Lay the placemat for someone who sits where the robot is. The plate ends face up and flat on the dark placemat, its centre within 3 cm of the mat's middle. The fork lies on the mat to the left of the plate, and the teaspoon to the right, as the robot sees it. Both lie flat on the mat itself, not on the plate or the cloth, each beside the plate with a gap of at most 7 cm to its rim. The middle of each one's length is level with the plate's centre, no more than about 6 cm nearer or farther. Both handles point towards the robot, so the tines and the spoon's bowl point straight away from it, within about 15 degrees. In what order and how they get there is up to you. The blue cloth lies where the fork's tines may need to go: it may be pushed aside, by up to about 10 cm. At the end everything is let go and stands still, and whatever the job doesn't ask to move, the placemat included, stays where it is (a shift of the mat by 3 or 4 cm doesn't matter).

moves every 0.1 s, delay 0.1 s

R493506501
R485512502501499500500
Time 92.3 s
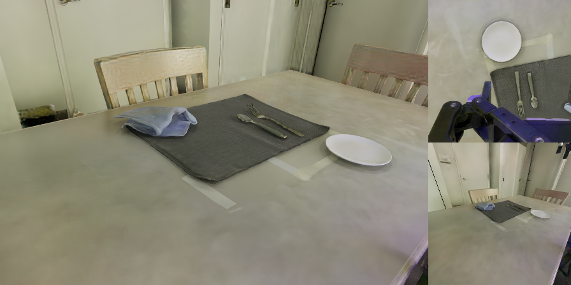C529 R589493398490599491413487452088e638410293

R470525504503498500488
R455536507505498501488
R441548508506497501481
R432556508506497501489
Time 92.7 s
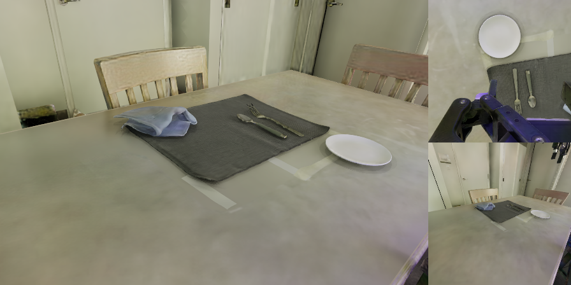C529 R580501399491599495415489449075e635410297

R428560509506497501480
R426561510506498502489
R426561512507498502479
R427560513507498502489
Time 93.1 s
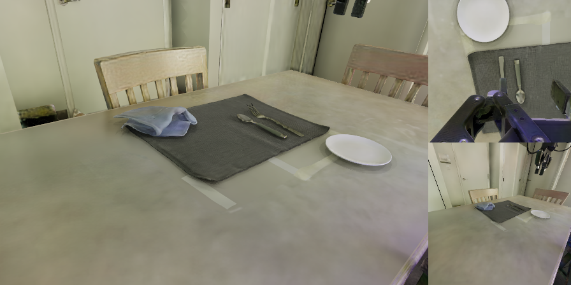C529 R561517401491600500417492444054e627410304

R427560513507497502479
R426559513506497503488
R424558515506497503479
R423558517506498503488
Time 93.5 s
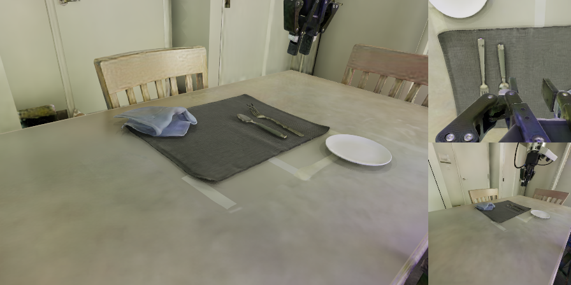C529 R541535402489599507420496440033e613414315

R422559518506498503479
R422560519507497502488
R423562520507497502479
R424564520508496502488
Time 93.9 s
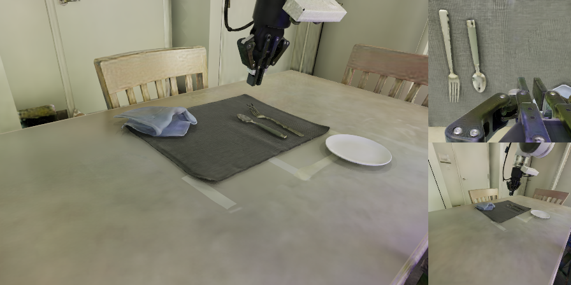C529 R518554404486598513423497436012e595425327

R436560519506497501488
R447555518505498501500
R459548517504500501500
R466543517503501501500
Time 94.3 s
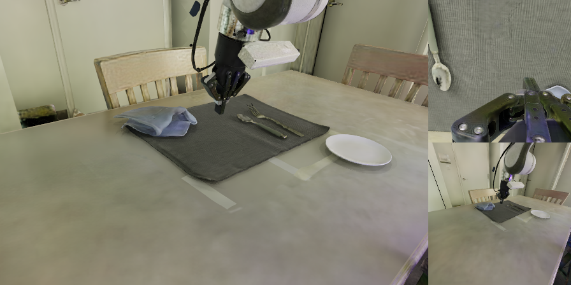C529 R504570406485598515425499434000e583436333

R468537516
R467533514
R463522514
R460513513
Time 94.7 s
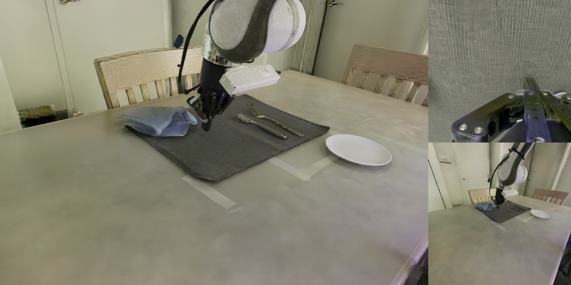C529 R496582408485597516425499434000e575448337

R459506513
R460502512
R462500512
R463500512
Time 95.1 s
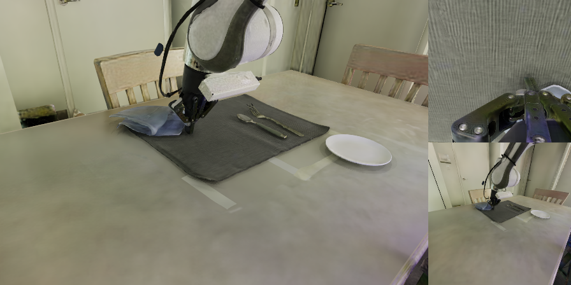C529 R486583410483597517425498434000e571454338

R469501512
R474502511
R483502509
R490502508
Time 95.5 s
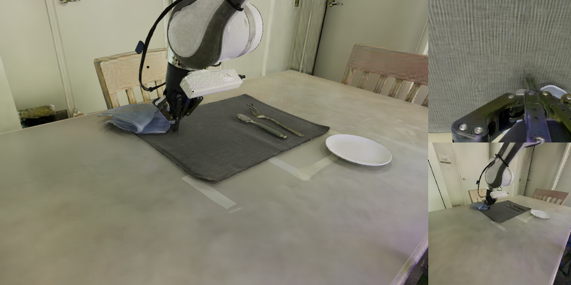C529 R477583411482597517425497434000e568460339

R495501507501501497500
R498500506501501497500
R499499505502501497500
R499498505
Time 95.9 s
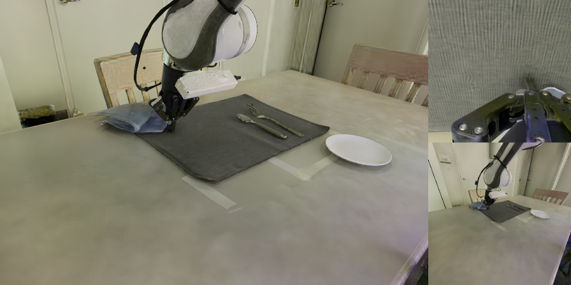C529 R476584412483597517425498434000e567462339

R499499503
hold
hold
hold
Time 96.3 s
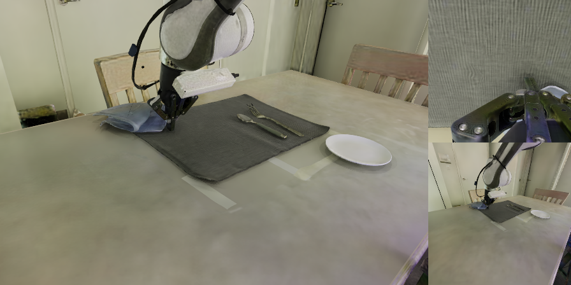C529 R476583413485597518424500434000e567462338

hold
R508494499
R514487498
R517468496498500500500
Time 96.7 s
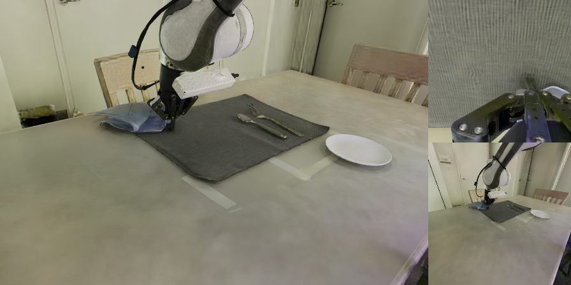C529 R476583414485597519424501435000e567461338

R519450494497500499500
R534438495495500497514
R549432497493500496500
R571451502492500496509
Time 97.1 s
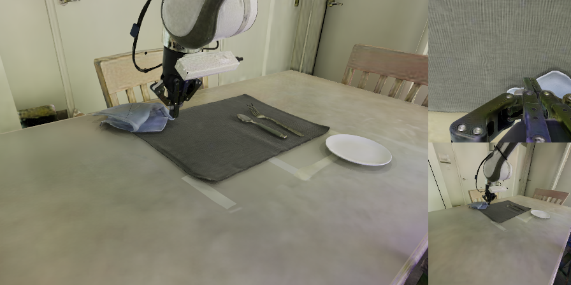C529 R479573415487597518423502436008e570456338

R586471505492499496500
R595490506492499496506
R596500504491499497508
R592501502491499498513
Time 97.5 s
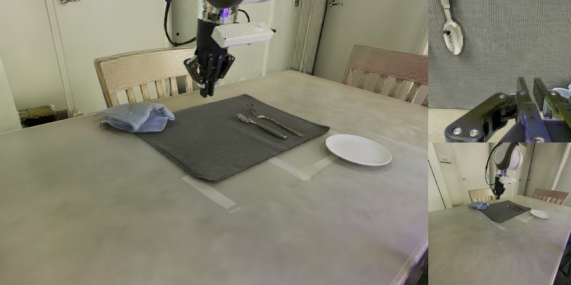C529 R505564424495599513421504439020e580443339

R588499500491499499508
R584502500491499499513
R582506500492499500507
R565516496492498500511
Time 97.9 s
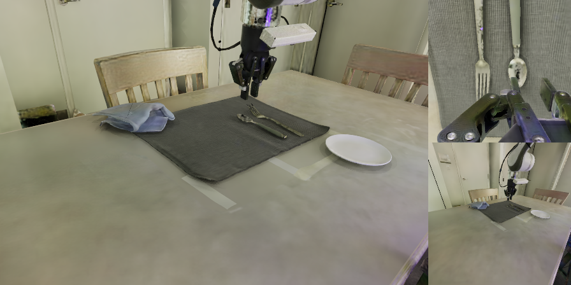C529 R531567430500600507420504440036e589439343

R549525493493498500506
R527526489494498501508
R511525488495498502500
R501517490497498503500
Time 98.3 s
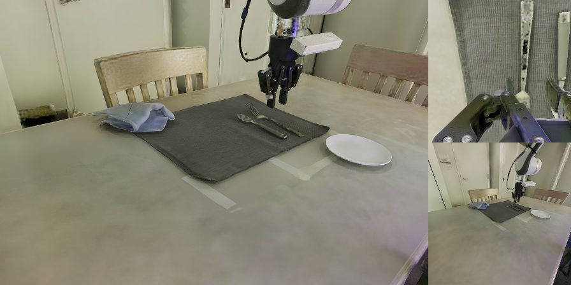C529 R545574430503600502420504441044e592439346

R497509492498498504500
R495503495499498505500
R494499496499498505500
R494499497499498505500
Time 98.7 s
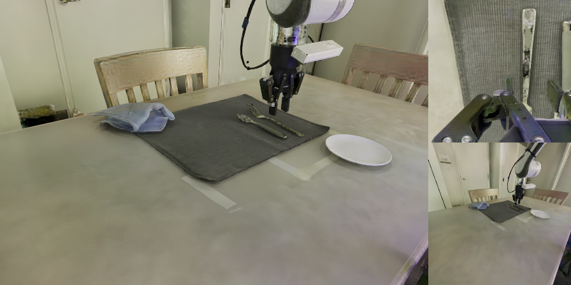C529 R546577429504600500420504441044e592441347

R494499497500498505500
R495499497500498504500
R497499497500498503500
R499500497
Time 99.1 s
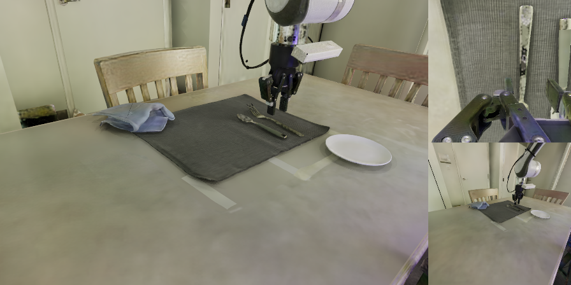C529 R544576429501600500421501439044e592441347

R500500497
R501499497
R501498498
R501497498
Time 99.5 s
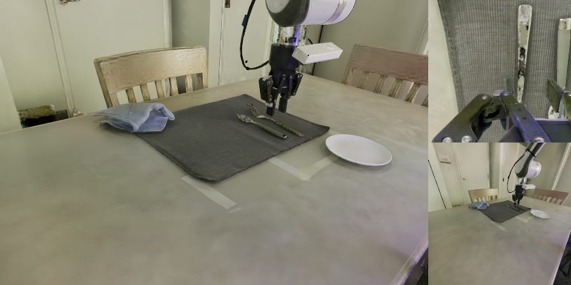C529 R544577429500600500421500439044e592440347

R501497499
R501498499
hold
hold
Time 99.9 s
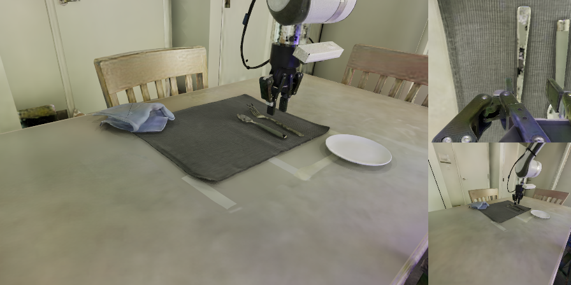C529 R544576428500600500421500439044e592440347

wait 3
R499503502
R499506503
R499507503
R499510504
R498513506
R498514506
R497515508
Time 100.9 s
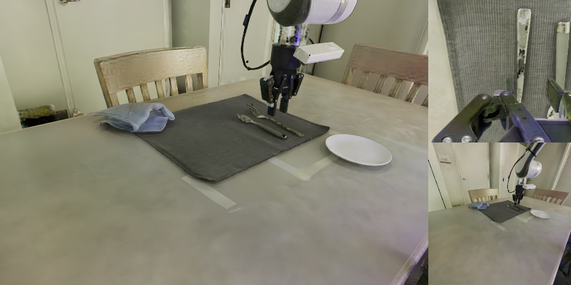C529 R545577428500600499421500439044e592440347

R496515509
R495514510
R495514511
R494515511
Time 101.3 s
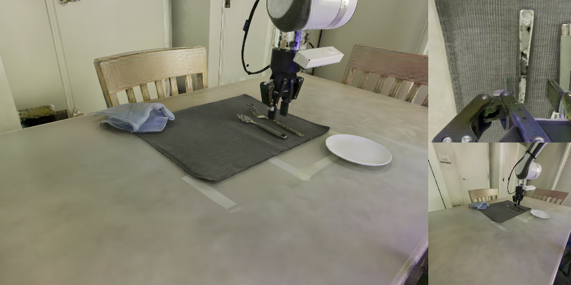C529 R545579428500600499421500439044e592441348

R494514511
R494515510
R494516510
R495514509
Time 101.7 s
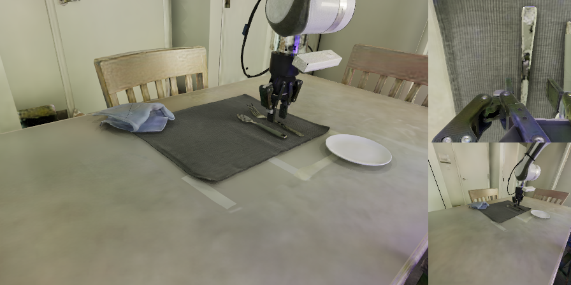C529 R545582429500600500421500439044e591443349

R495515509
R495515508
R495513508
R495514508
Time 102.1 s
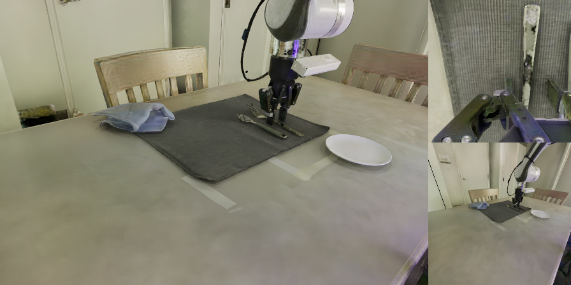C529 R545584429501600500421500439044e591444350

R494515508
R494513508
R494514508
R495518508
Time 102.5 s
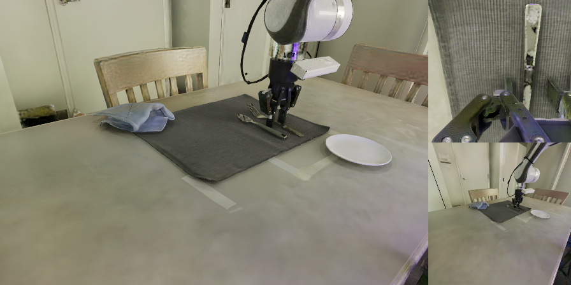C529 R545585429500600500421500439044e590445350

R495518507
R500500500
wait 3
R500500500500500500492
R500499500500500500492
R500499500500500500460
R501500499500500500465
R501500499500500500468
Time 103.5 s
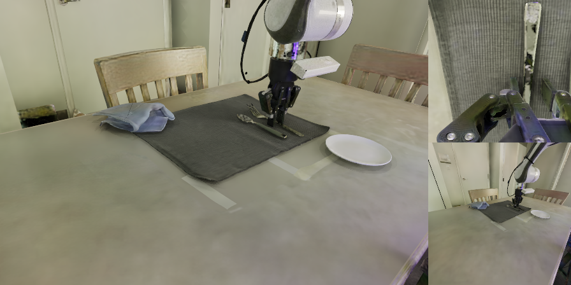C529 R545585429500600500421500439022e591445350

R501501499500500499478
R501501500500500499488
R500501500500500499491
R500501500500500499491
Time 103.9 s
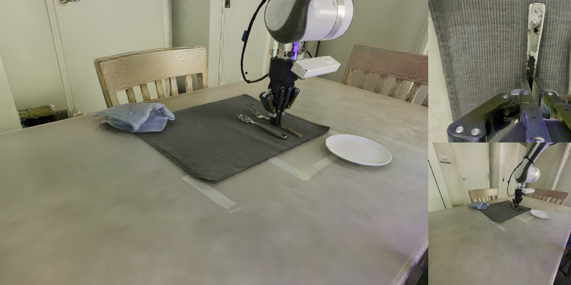C529 R545585429500600500421500439009e591445350

R500501500500500499491
hold
hold
hold
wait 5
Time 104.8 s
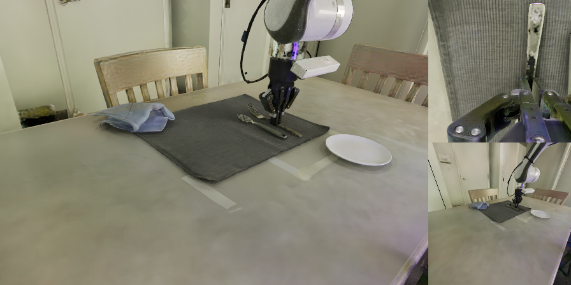C529 R545585429500600500421500439009e590445350

hold
hold
hold
hold
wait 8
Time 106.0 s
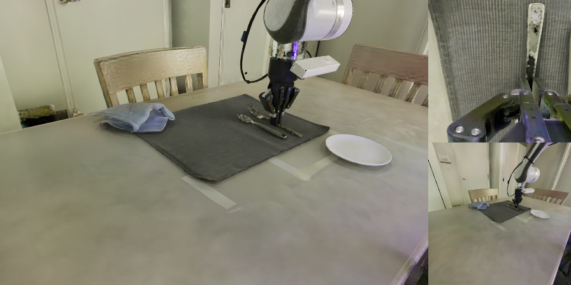C529 R545585429500600500421500439009e590445350

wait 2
R501494501
R501487501
R496472498
R491456495
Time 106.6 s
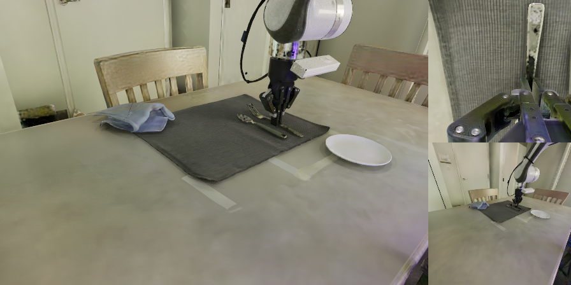C529 R545584429501600499421501439009e590444350

R474448483501498501491
R459444471501497502491
R447456459501497502491
R441469450
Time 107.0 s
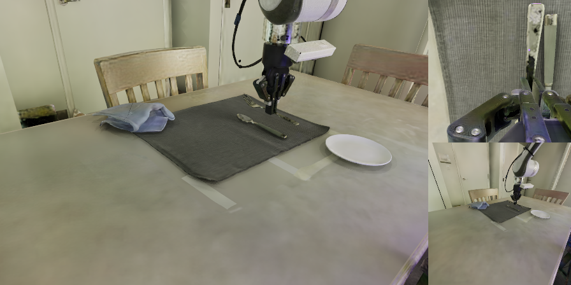C529 R536573425501600500422501438009e589440345

R439482447
R440489447500498501491
R441492449
R440494452500498502491
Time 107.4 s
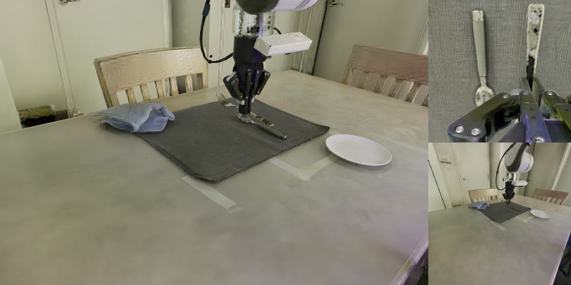C529 R517571409502600500423501436009e584439338

R447503461
R453512469500498502491
R467521482
R477525492
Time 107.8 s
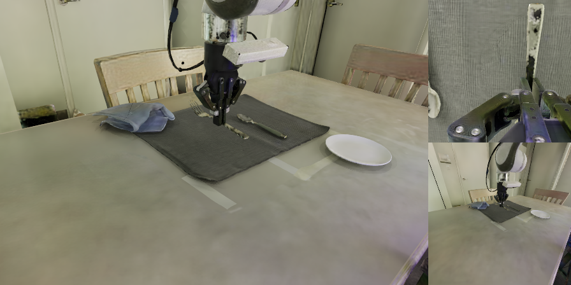C529 R504574397502600499424501435009e578441334

R485523500
R489519504501499503491
R489512505502499504491
R489506505502499504491
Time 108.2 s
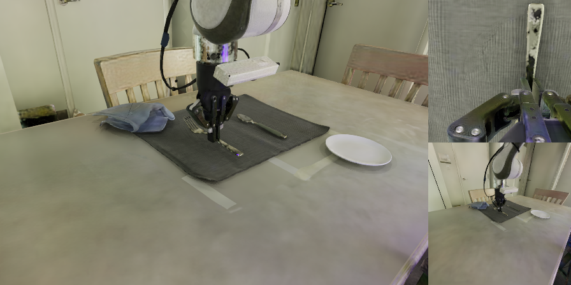C529 R503582395504600498424502434009e575446335

R489502504502499505491
R489500504502499505491
R489500503502499505491
R490501503501499504491
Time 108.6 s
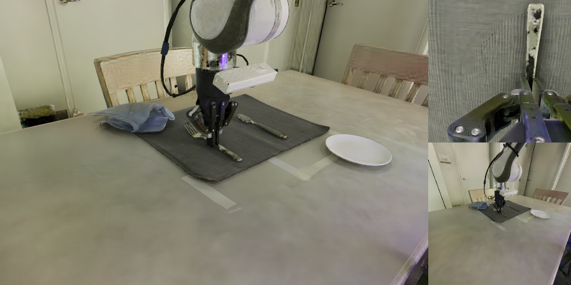C529 R503584396503600499425502434009e574448336

R490501502501499504491
R491501502501499504491
R491501501501499504491
R492501501501499504491
